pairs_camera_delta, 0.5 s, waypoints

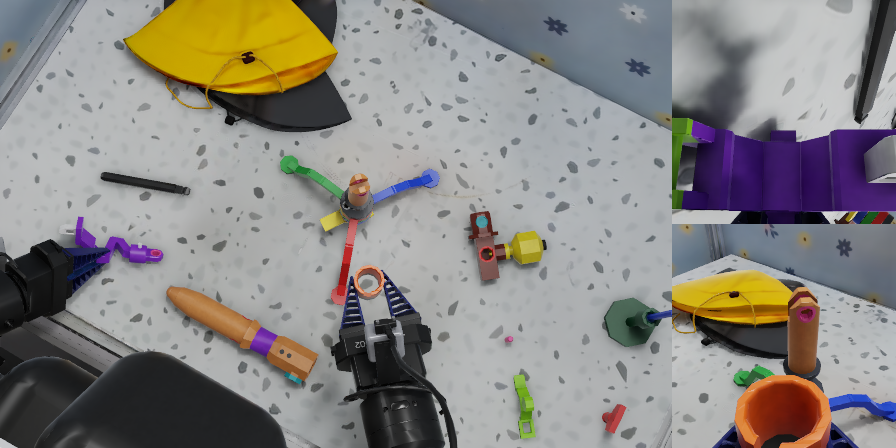R 41 73 1118, -21 -87 44, 98 -21 5, 38. L -349 47 1294, 60 -37 71, 21 -79 -58, 14. Camera 1317, 0 -18 -98

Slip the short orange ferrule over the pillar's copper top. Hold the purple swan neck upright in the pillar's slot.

R: position x=-5 y=-123 z=-26 rotation rx=+0.6 ry=-1.9 rz=-8.4 grip=-38 | L: rotation rx=+0.0 ry=-0.1 rz=+0.0 grip=-14
